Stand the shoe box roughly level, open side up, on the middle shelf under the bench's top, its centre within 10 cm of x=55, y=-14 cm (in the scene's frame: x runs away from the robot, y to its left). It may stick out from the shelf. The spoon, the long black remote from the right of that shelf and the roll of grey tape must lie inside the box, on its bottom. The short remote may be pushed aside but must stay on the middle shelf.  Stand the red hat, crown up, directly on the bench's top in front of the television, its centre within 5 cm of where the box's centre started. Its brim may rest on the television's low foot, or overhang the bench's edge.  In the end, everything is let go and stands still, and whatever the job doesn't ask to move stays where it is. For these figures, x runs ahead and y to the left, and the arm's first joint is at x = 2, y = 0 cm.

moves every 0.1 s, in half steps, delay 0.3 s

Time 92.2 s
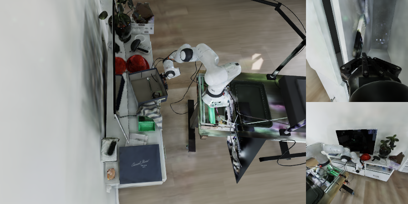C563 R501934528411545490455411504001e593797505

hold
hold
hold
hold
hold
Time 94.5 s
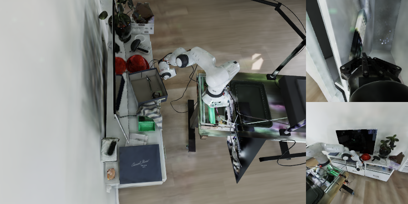C563 R492937527413548491452412504001e584800497

R551508475e507482514
R558508469e504476515
R564510465
R564510461504496495500
R565510459502496495500
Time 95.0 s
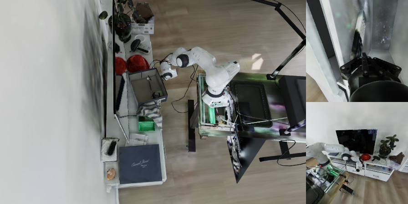C563 R495937527411544491455411506000e584800498

R566510456502496495500
R567510454502496496500
R568510452
R566510451e501474512
R564510450e498474510
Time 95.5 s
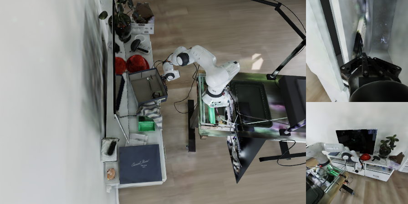C563 R500937524411544491456411505000e585797500

R552510458502498495500
R541510464503496493500
R542504471503496493500
R546498477503494493500
R550490481497496492500
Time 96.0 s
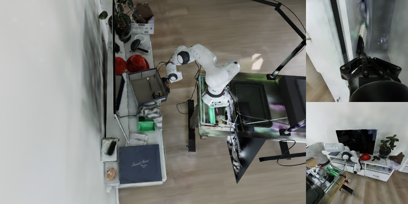C563 R507937520410543492457410506000e586794502

R554484487493498492500
R550482487481502489514
R543482489470506489506
R537484486460508486507
R536490483456508485500
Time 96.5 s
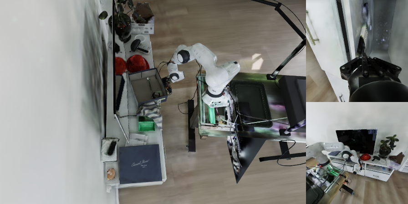C563 R512936520411545491454412508002e586792503

R532488482455508484508
R527486484453508483505
R525486485452508485509
R525486485452508485506
R525488485450508484511e498480504
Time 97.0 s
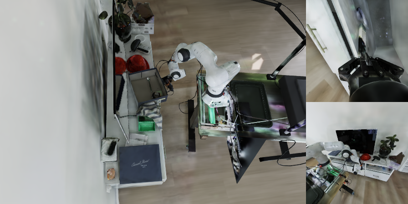C563 R517936520414549486449420531015e586788504

R525490485450510484507e498484504
R522492486450508484513
R518490484451508487508
R515492482451508487515
R515492482451508487510
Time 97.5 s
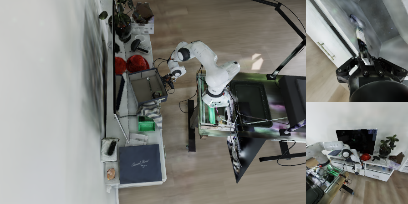C563 R520936520418553478446439558031e586787505

R515494482450506488519
R514498484450506488513
R516502485449506488524
R516508485449508488515
R516512483449508488527
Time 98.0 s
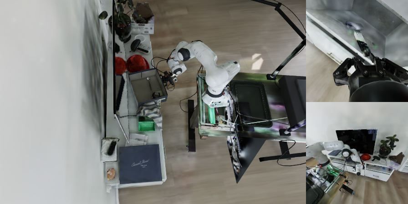C563 R523935520421553470447464577054e586787505

R516512483450508488519
R513512482464504492510
R510510483477500498500
R506506483487496500500
R506504483490496502500
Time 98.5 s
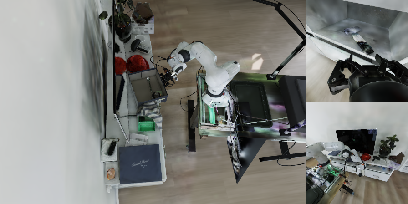C563 R525935521422550462452493588087e587790505

R506502483492496503500
R507500484494494504500
R506502487494496504500
R505500494
hold
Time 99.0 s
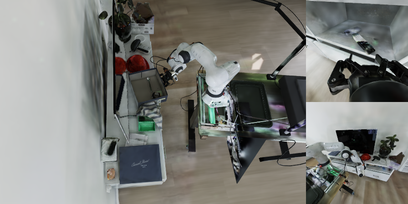C563 R525935520423549459453499588088e588792504

hold
hold
R497498501
R496498500
hold
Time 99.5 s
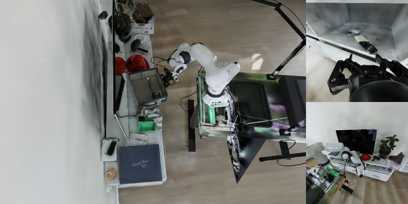C563 R526936519423547457451501587088e589793504

hold
hold
hold
hold
hold
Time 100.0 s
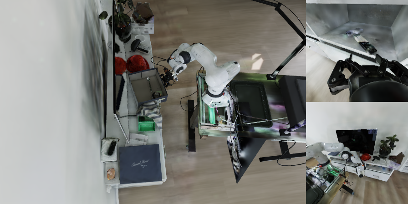C563 R526936519423546457451501587088e589793504

R492502512503502497500
R486506522505502494500
R485506524505502494500
R482508525506502492500
R484512521504502491500
R483514519504502491500
R484516517504500491500
R484518515506500492500
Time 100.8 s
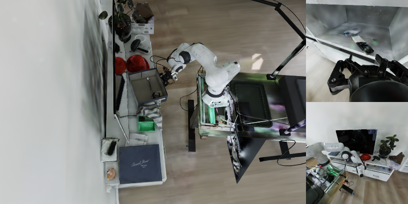C563 R524935522422547458453500588088e589794504

R487520514506500492500
R487520514506500492500
R491518511504500491500
R493518506503500493500
R497516503503500493500
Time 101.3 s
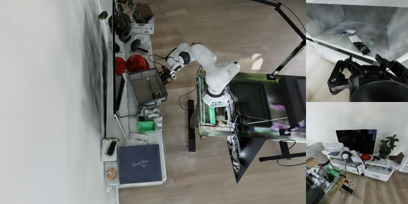C563 R521935526423549460454500589088e588794504

R500516500505498494500
R500516500505498494500
R500514500505498494500
R498512499
R500508500
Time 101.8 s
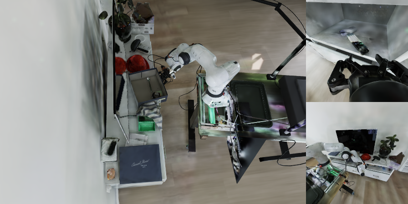C563 R520936527423551460454501589088e588795503

R502504501
hold
R503500503
hold
hold
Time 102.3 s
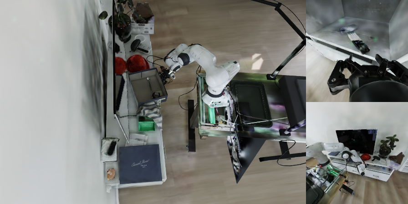C563 R520937526425554460453500588088e587795502

hold
hold
hold
hold
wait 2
R482506492499502502500
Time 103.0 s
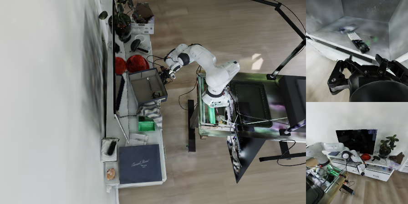C563 R520938527425554461453500588088e587795502

R465512484499504502500
R453518478
R445522475
R445520477501502498500
R446518480
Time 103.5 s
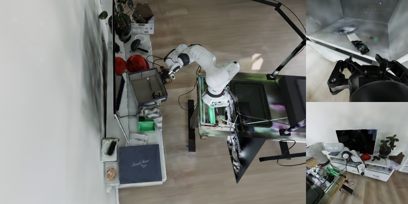C563 R518938526424553461455500589088e586796501

R450514484
R456512486
R472510489
R485508493
R498506495
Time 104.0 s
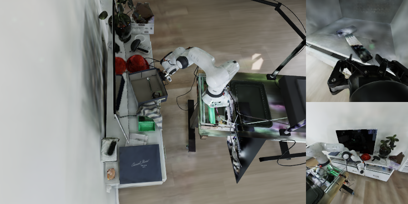C563 R509940521424553461455501589088e584799498

R504504495
R510502487
R517502477
R525500470502502501493
R527496464504500502493
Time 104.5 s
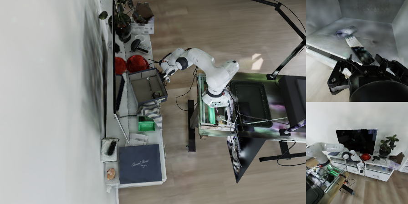C563 R507941519424553462455501589088e583800496

R531490461504500502492
R533486460
R538486456503500499494
R539486452
R540486450503498499493
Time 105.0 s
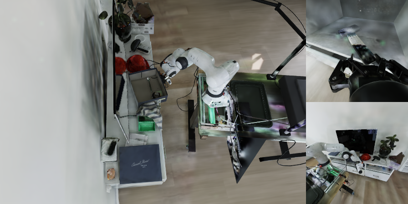C563 R510943514423552462456501590079e583800497

R541488448
R532488459
R525488470
R516488479
R513488486
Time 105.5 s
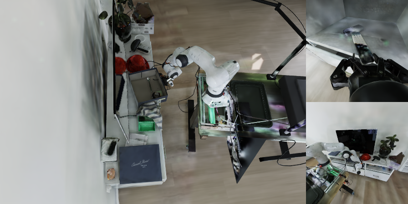C563 R515943508423552463457501590070e583796499

R509488489503500499460
R509488489503500499460
R509490491503500499460
R505492494501500498460
R501494498500500500460
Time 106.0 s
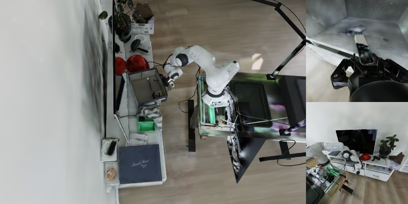C563 R517942506423552462456501590062e582794499

R497494501500500500460
R496494505501500503460
R496494505
R496496505
R497498503
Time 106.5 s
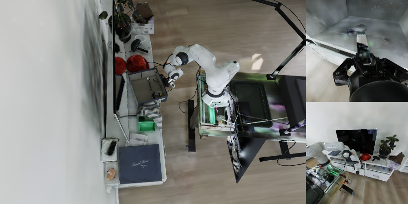C563 R518942505424554463456501590051e582792500

hold
R501494503
R505488502
R518480508500498500490
R529472513498496499490
R535474516498494499490
R534478511497492501490
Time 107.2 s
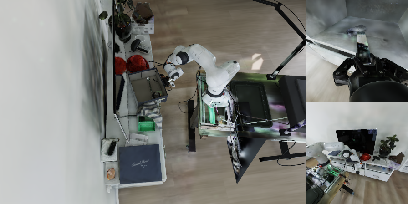C563 R518941506424553463456500590051e583791501

R531482503497490501490
R529486498497488503490
R526488496497488501490
R525488498497488501490
R523488497497490501490
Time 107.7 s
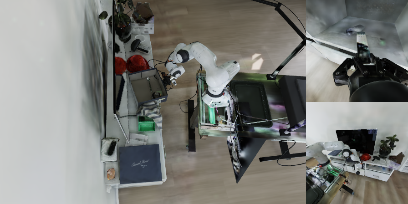C563 R522938509424554464456499590051e584788503

R520488496495490502490
R514490493495492502490
R510492492495492502490
R509494491496492500490
R508494493496492500490
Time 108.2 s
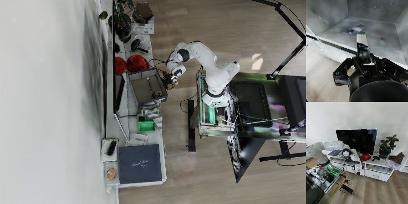C563 R525937511425554462454499589051e585787504

R508494493496492500490
R505496494496494500490
R503498497
hold
hold
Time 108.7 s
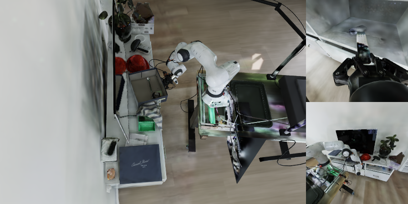C563 R526936510425553460452499588051e585787504

hold
R496502500
R496502500
R497502501
hold
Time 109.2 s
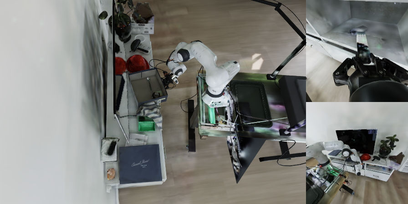C563 R527936510426553458451501587051e585787504

hold
hold
hold
hold
hold
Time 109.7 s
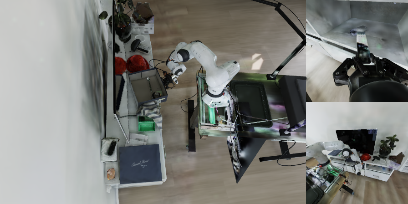C563 R526936510426553458451501587051e585787504

R503498508503492499490
R507492514503482499490
R514484526503468497490
R521476536502458496490
R530470540502452496490
R536466541501450498490
R549464538500450500490
R558466533499450502490
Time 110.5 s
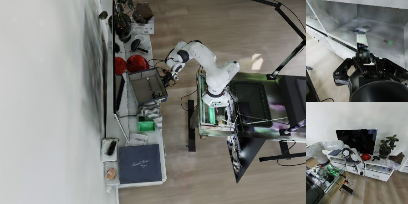C563 R529933513435554447437500578051e584787503

R567466531497450503490
R573468529497448503490
R551484519497464503490
R551484519496464505490e536532512
R558478518495462506490e540532514
